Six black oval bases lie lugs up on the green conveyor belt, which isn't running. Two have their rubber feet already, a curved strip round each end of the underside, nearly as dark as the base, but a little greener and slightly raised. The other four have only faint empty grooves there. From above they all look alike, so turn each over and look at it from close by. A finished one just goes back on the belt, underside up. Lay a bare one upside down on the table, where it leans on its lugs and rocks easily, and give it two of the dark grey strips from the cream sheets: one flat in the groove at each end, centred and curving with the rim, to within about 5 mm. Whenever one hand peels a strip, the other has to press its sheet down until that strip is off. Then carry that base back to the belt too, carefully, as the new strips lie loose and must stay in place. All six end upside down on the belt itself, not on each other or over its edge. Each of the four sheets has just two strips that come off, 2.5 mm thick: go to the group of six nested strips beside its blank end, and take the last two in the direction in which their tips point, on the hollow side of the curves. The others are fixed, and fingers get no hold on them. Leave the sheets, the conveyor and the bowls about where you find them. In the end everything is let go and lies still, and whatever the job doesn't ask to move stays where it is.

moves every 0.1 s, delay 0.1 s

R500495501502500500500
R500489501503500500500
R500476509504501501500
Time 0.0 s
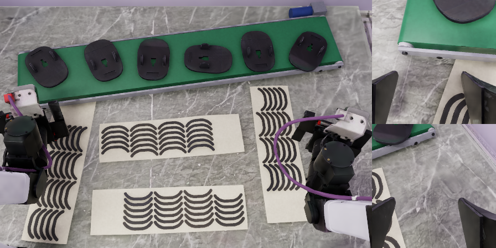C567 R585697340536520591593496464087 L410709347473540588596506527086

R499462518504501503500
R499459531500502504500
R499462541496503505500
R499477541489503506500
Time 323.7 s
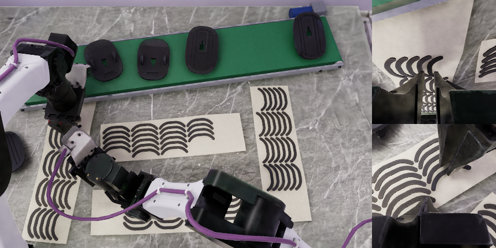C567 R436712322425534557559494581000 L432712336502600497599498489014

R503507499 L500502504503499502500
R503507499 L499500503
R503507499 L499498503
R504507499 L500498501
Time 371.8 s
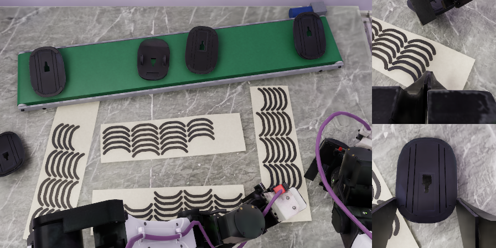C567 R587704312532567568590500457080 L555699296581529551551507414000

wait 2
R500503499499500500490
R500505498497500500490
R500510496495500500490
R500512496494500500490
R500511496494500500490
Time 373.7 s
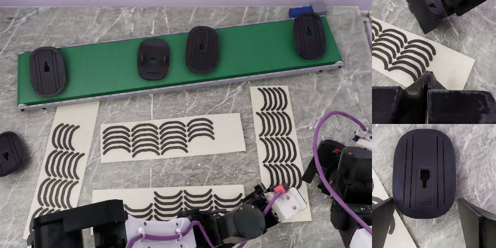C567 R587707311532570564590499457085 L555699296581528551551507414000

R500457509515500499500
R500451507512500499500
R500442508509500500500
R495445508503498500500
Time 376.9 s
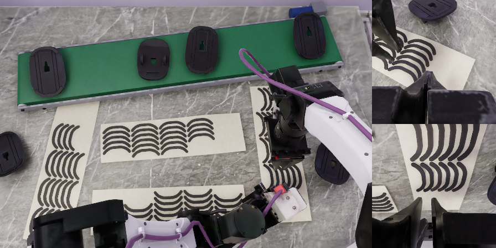C567 R554704314502600501600498504014 L555699296581529551551507414000

R495502494497499502500
R495502494497499502500
R497501495
R498501496
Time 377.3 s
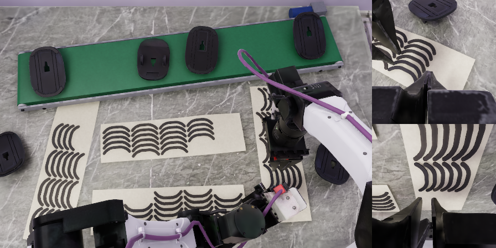C567 R553704313500600500600500505014 L555699296581529551551507414000

R500500497
R500500498
R501500498
R501500498
hold
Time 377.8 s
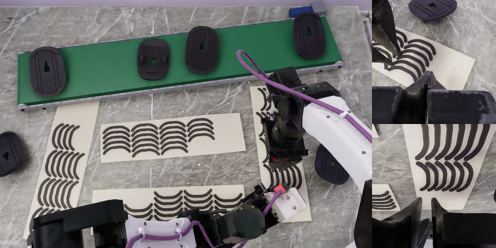C567 R552704313500600499600500505014 L555699296581529551551507414000

hold
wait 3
R499502500 L499502500
R498504501502500500500 L499504501
R496510502503500501500 L498509503499500502500
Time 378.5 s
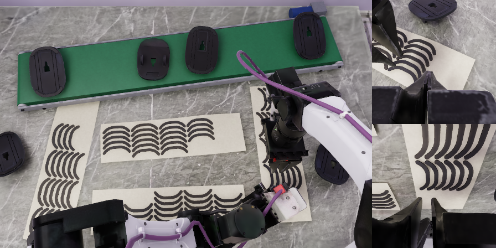C567 R552705312500600498600500505014 L555699296581529551551507414000

R495514504504500501500 L497514505
R495516508505500501500 L496519507499500504500
R495516510506501502500 L495522509499500504500
R496516511505501501500 L495522508499500504500
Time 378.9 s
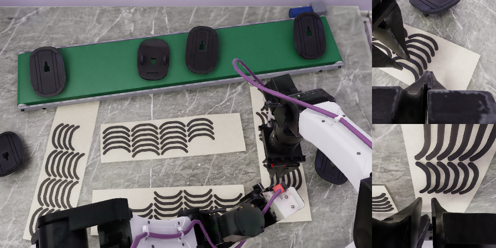C567 R552709310500600497600500507014 L554704297580532551551508414000

R497515510505501501500 L496520506499501504500
R497510511505501501500 L498512503
R497507510504501501500 L498509501
R497504510504501501500 L498508500500501501500
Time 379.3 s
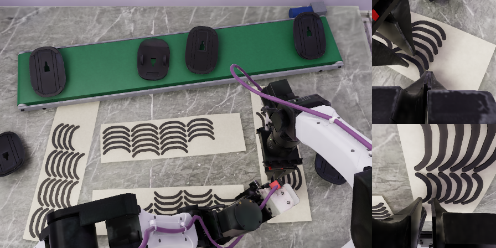C567 R552713310500600498600500507014 L553710300578536551551509415000

R498504509504501501500 L498507499
R498502508504501501500 L497508499500501502500
R498501507503501501500 L496509498
R498500507503501501500 L495510498
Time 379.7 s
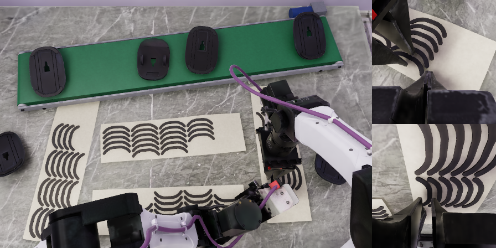C567 R552714311500600499600500507014 L553711300578537551551509415000

R498500507503501501500 L494513498500501503500
R498500507503501501500 L494515497499501504500
R499500505 L493516497499501504500
R499500503 L493517497499501504500
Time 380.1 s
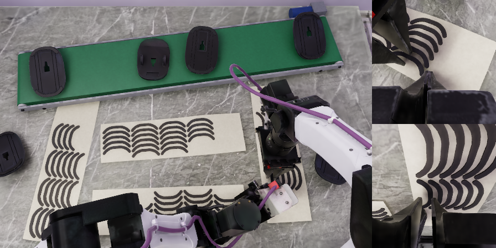C567 R551714312499600501600501507014 L552711300578536551551509415000

R500499502 L493517497499501504500
L493517497499501505500
L493517497499501505500
L493517497499501505500
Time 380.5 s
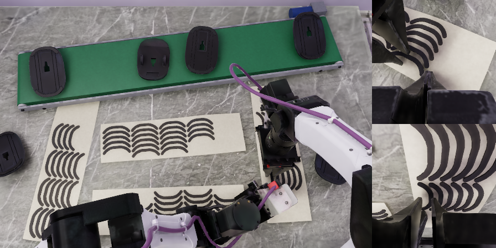C567 R551714313499600502600501507014 L553711300579535551551509415000

L493517497499501505500
L493516497499501505500
L493516497499501506500
L493516497499501506500
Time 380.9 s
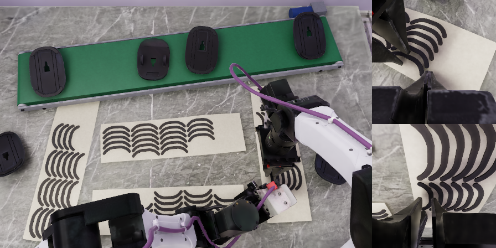C567 R551714313499600502600501507014 L552711300579534551552508415000

L493516497499501506500
R501500500500501499500 L493516497499501506500
R502502500499501498500 L493516497499501506500
R503504499498501498500 L493516497499501506500
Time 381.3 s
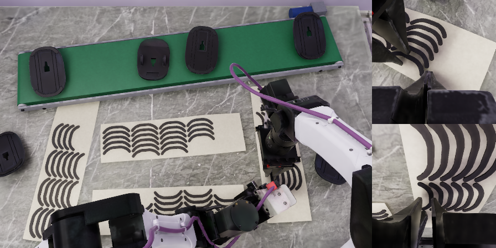C567 R551714313499600502600501506014 L552711300579534551552508415000

R503507497497501497500 L493516498498501506500
R503508497496501497500 L493516498498501506500
R503509497496500497500 L493516498498501507500
R504506498497500497500 L493516497498501507500
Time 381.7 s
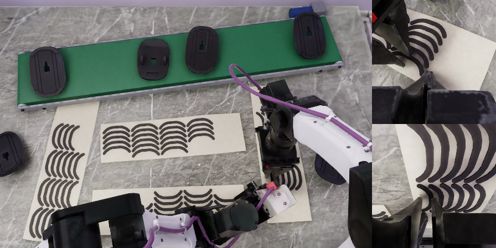C567 R551715312499600500600501505014 L552711300579534551551508415000

R503505498498500498500 L493516497498501506500
R503505498 L493516497498501506500
R503504498 L493516497498501507500
R503505498 L493516497498501507500
R503505498 L493516497498501506500
R503504498 L493516497498501507500
R503504498 L493516497498501506500
R503504498 L493516497498501506500
R503504498 L493516497498501507500
R503502499 L493516497498501507500
R502499499500500498500 L493516497498501506500
R502493500502500499500 L493516497498501506500
R501487501504500500500 L493516497498501506500
R501482502505500501500 L493516497498501507500
R501478503507500502500 L493516497498501507500
R501479503506499502500 L493516497498501506500
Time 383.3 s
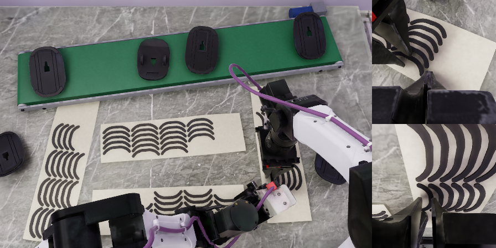C567 R551714312499600500600501505014 L552711300579534551551508415000

R500483502505499501500 L493516497498501506500
R500492501 L493516497498501506500
R500497501501499500500 L493516497498501507500
R501500502 L493516497498501506500
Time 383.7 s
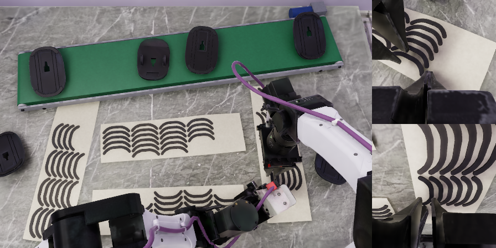C567 R551712312499600503600501505014 L552711300579534551551508415000

R501503502500499500500 L493516497498501506500
R500505502 L493516497498501507500
R500506502499499499500 L493516497498501506500
R499505502 L493516497498501506500
R500503503 L493516497498501506500
R500500504 L493516497498501506500
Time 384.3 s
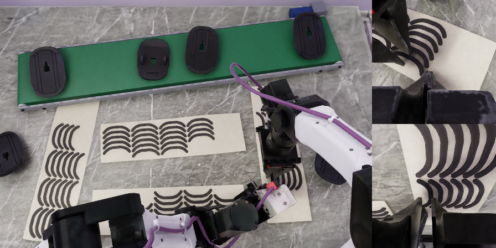C567 R551714312500600500600500505014 L552711300579534551551508415000

R500499505 L493516497498501506500
R500499504 L493516497498501506500
R500499504 L493516497498501506500
R500499504 L493516497498501507500
R500499503 L493516497498501506500
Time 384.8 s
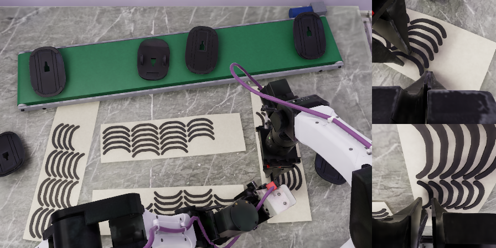C567 R551714312499600501600501505014 L552711300579534551551508415000

R500499502 L493516497498501507500
L493516497498501507500
L493516497498501507500
L493516497498501506500
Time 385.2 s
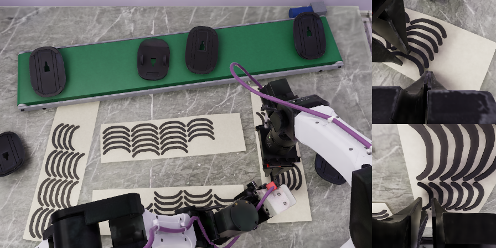C567 R551714313499600501600500505014 L552711300579534551551508415000

L493516497498501506500
R501501501 L493516497498501507500
R501502501500499500500 L493516497498501507500
R501505499498499499500 L493516497498501506500
R501507497497499499500 L493516497498501507500
R502509496496499499500 L493516497498501506500
R502509496496499499500 L493516497498501506500
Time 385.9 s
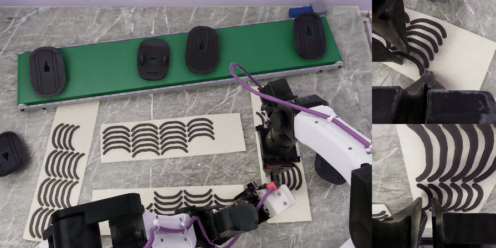C567 R551714313500600501600500506014 L552711300579534551551508415000

R501507497497499499500 L493516497498501506500
R501505497 L493516497498501506500
R500504498 L493516497498501506500
R501504498 L493516497498501507500
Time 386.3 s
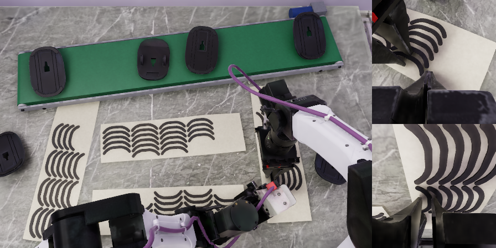C567 R552716312500600500600500506014 L552711300579534551551508415000

R501504498 L493516497498501507500
R501503498 L493516497498501506500
R500503498 L493516497498501506500
R500502498 L493516497498501507500
R501502498 L493516497498501506500
R501502498 L493516497498501506500
R501503498 L493516497498501506500
R500503498498500500495 L493516497498501506500
R500503498498500500495 L493516497498501506500
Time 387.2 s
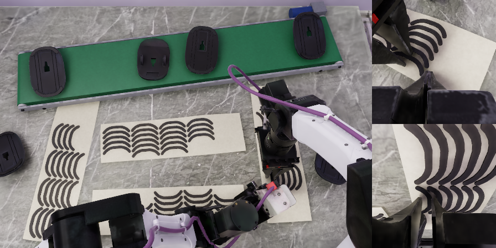C567 R552716312501600499600500506014 L552711300579534551551508415000

R500503498498500500486 L493516497498501506500
R499503498498500500490 L493516497498501507500
R498503498499501501495 L493516497498501507500
R498503498 L493516497498501507500
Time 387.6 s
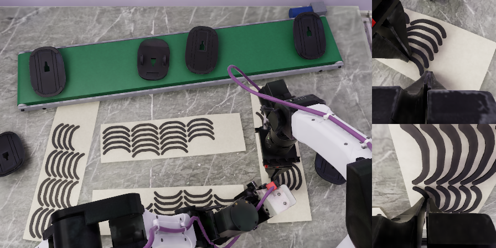C567 R552716312502600499600498507005 L552711300579534551551508415000

R498503497 L493516497498501506500
R498503497 L493516497498501507500
R498503497 L493516497498501507500
R498503497 L493516497498501507500
R498503497 L493516497498501507500
R498503497 L493516497498501506500
R498503497 L493516497498501506500
R498503497 L493516497498501507500
R498503497 L493516497498501507500
R498503497 L493516497498501507500
R497501498 L493516497498501506500
R497500498 L493516497498501506500
R497496500502501502496 L493516497498501507500
R497492502503501503496 L493516497498501507500
R496486504506501503496 L493516497498501507500
R495480506508501504496 L493516497498501506500
R494472509511500505496 L493516497498501506500
R494465511514500506496 L493516497498501507500
R495457512513497507496 L493516497498501507500
R496452511511493507496 L493516497498501506500
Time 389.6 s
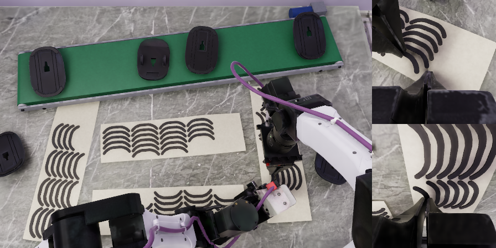C567 R552711314500600506600500507005 L552711300579534551551508415000

R503448510505487507496 L493516497498501506500
R510445511501482507496 L494515497498501506500
R521450511497477507496 L493516497498501506500
R529458507494473506496 L493515497498501506500
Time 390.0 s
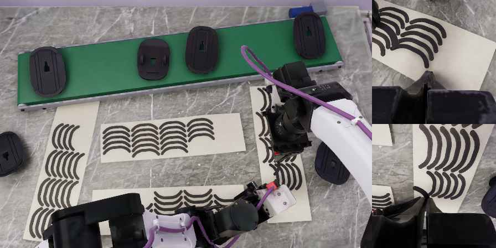C567 R554698319494599512598503518005 L552711300579534551551508415000

R533472504490470505496 L493515497498501506500
R534481502488468505496 L493516497498501506500
R533485502489467506496 L493516497498501506500
R533486503490467507496 L493516497498501506500
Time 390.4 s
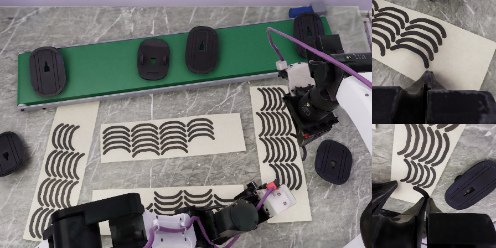C567 R565691324490599502591508540005 L552711300579534551551508415000

R533489504491467507496 L493516497498501506500
R533493506491467507496 L493516497498501506500
R533499505490468507496 L493516497498501506500
R533504505490468507496 L493516497498501506500
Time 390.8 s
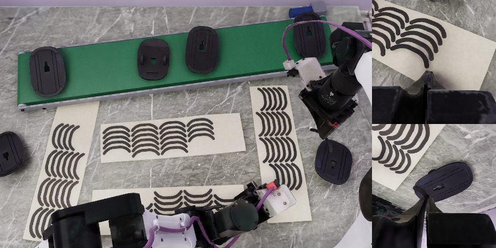C567 R577691328487599490576516563005 L552711300579534551551508415000

R532511504491470507496 L493516497498501506500
R530515504492472506496 L493515497498501506500
R523512501494477505496 L493515497498501506500
R517511501496482504496 L493516497498501506500
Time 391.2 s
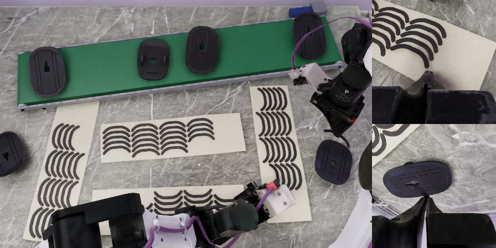C567 R588699330486596477556527578005 L552711300579534551551508415000

R512509500497486503496 L493516497498501506500
R510509501498490502496 L493515497498501506500
R509509502499492502496 L493515497498501506500
R507504502500495502496 L493516497498501506500
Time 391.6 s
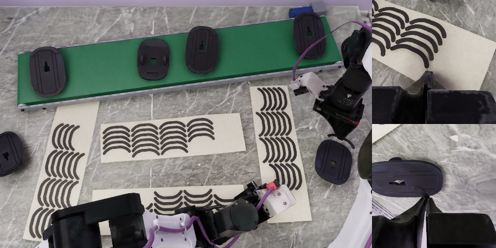C567 R591704330487595470544532584005 L552711300579534551551508415000

R505502501501497501496 L493515497498501506500
R503502500 L493516497498501506500
R501503499 L493515497498501506500
R501505497 L493516497498501506500
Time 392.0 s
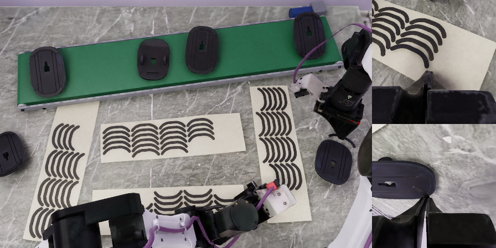C567 R593707332488595471541531586005 L552711300579534551551508415000

R500506495 L493515497498501506500
R500506495 L493515497498501506500
R500506494 L493516497498501506500
R500503494 L493516497498501506500
